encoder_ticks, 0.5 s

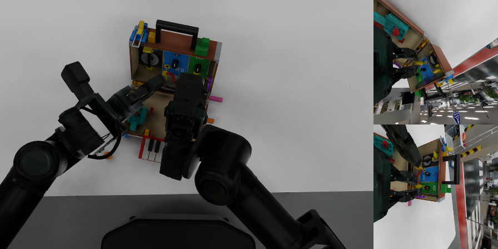R joints -26 -9 43 -97 -66 35 -76, 528 -24 78, 70 -13 -70, -18 -98 1, 15. L joints -22 34 -35 -95 114 19 33, 543 55 79, 60 -54 -59, 26 -56 79, 15. Camera 303 -1 843, 17 -1 -98, 2 -100 2
1750,1948,2537,946,1299,2441,1183,15,1799,2430,1650,965,3346,2263,2423,15

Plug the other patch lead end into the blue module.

1741,1944,2550,960,1297,2420,1188,0,1800,2432,1651,966,3346,2264,2422,0
